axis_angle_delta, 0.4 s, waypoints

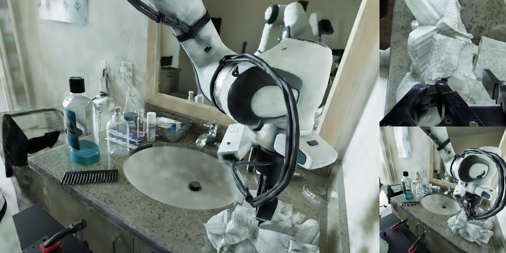R 370 -326 86, 2 0 -100, 97 23 2, 50. Camera -37 -360 427, 80 45 -39, 52 -85 10

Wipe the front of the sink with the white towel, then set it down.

position: -0.4 -0.3 10.5; rotation: -0.10 0.99 0.08 0.8; gripper: 8.8
